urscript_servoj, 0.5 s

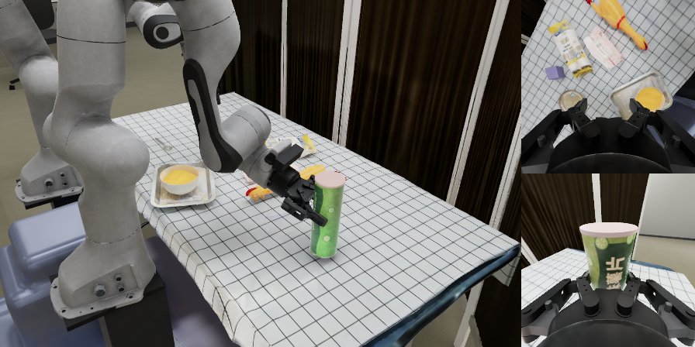R joints 15 11 -17 -152 -106 119 119, 433 -448 122, 35 -87 -34, -93 -37 0, 64. L joints -2 -16 -23 -150 -12 143 -6, 410 66 211, 13 -8 -99, -80 -59 -6, 85. Camera -143 -1017 700, 48 71 -51, 83 -56 0
servoj([0.2648, 0.1988, -0.2949, -2.6560, -1.8531, 2.0773, 2.0736]) # right
rq_move(63) # right
servoj([-0.0300, -0.2832, -0.3997, -2.6217, -0.2093, 2.4934, -0.1091]) # left
rq_move(0) # left

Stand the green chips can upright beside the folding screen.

servoj([0.2640, 0.2403, -0.2912, -2.6383, -1.8585, 2.0801, 2.1023]) # right
rq_move(183) # right
